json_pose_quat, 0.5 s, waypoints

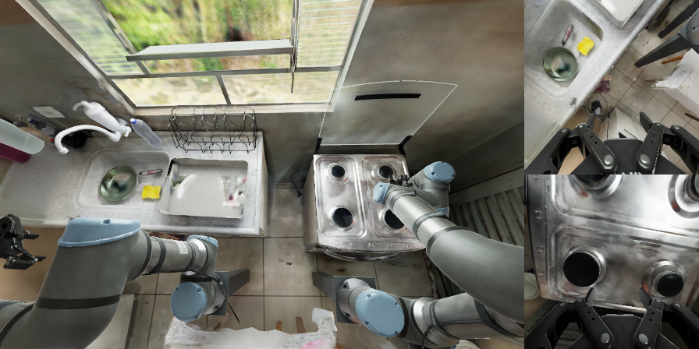R 428 -551 93, 1 -8 -100, 99 16 0, 87. L 149 829 383, -1 0 -100, -77 -64 0, 88. Camera 145 -1 1083, 37 9 -93, 3 -100 -8
{"right": {"position": [0.428, -0.551, 0.093], "rotation": [0.030, 0.647, 0.762, -0.027], "gripper": 0.087}, "left": {"position": [0.149, 0.829, 0.383], "rotation": [0.001, 0.906, -0.423, -0.003], "gripper": 0.088}}

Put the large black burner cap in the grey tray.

{"right": {"position": [0.333, -0.584, 0.066], "rotation": [-0.001, 0.708, 0.706, -0.002], "gripper": 0.088}, "left": {"position": [0.149, 0.829, 0.382]}}
